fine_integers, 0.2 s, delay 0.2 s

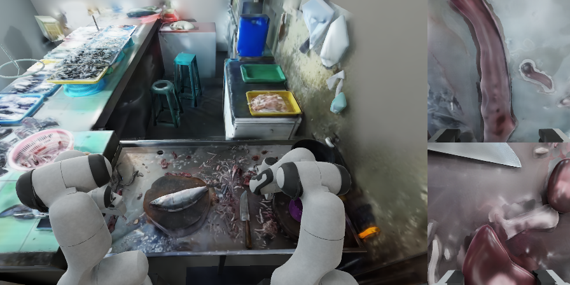R 544 -307 43, 0 -4 -100, 98 18 0, 49. L 319 568 69, -31 3 -95, -12 -99 0, 62. Camera -86 -12 1129, 68 2 -73, 4 -100 1
54410,-30739,4315,19879,23929,-481,4908,31904,56847,6905,-30841,1806,4861,6229

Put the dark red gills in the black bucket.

55300,-32508,11519,21295,23151,-403,4708,32055,56895,7033,-30835,1804,4803,6218
